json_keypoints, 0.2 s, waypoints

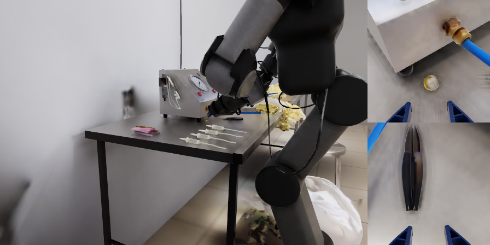R 219 -291 74, 44 30 -85, 56 -83 0, 27. L 321 -113 36, 70 -48 -54, -57 -82 0, 30. Camera -117 952 265, 47 -86 -22, -88 -48 0
{"right": {"points": [166.4, -326.4, 175.2, 206.1, -271.1, 73.7, 232.3, -310.1, 73.5]}, "left": {"points": [237.5, -55.6, 100.1, 307.0, -133.5, 35.8, 335.3, -92.3, 35.9]}}

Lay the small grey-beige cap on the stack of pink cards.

{"right": {"points": [166.4, -326.4, 175.2, 206.2, -271.2, 73.6, 232.1, -309.8, 73.5]}, "left": {"points": [254.3, -68.6, 88.0, 323.4, -147.1, 23.8, 352.4, -104.9, 23.9]}}
